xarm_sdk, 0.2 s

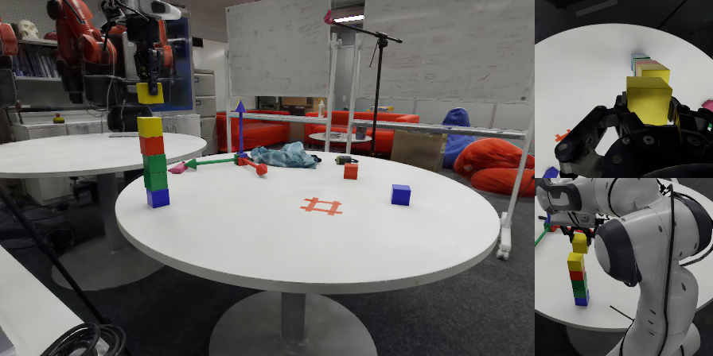R 491 147 319, 2 2 -100, 28 96 2, 50. Camera 25 -567 324, 77 57 -28, 59 -81 1
arm.set_servo_cartesian([490.6, 147.4, 318.6, 178.9, 0.7, 163.6])
arm.set_gripper_position(482)

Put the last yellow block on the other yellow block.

arm.set_servo_cartesian([495.9, 160.4, 317.9, 180.1, -0.1, 165.1])
arm.set_gripper_position(101)
